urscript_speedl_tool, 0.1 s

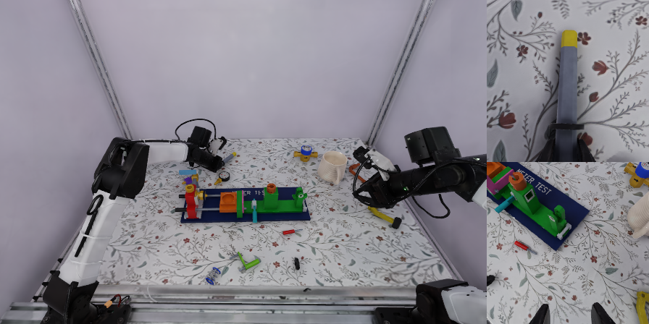R 302 456 418, -43 74 51, 76 0 65, 33. L -115 640 745, 38 75 54, 82 0 -57, 16. Camera 660, -1 64 77, 100 2 0

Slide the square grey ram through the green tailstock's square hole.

speedl(in_tool([0.000, 0.000, 0.000, 0.00, 0.00, 0.00]), a=5) # right
rq_move(163) # right
speedl(in_tool([0.035, 0.051, -0.099, -0.24, -0.08, 0.25]), a=5) # left
rq_move(255) # left
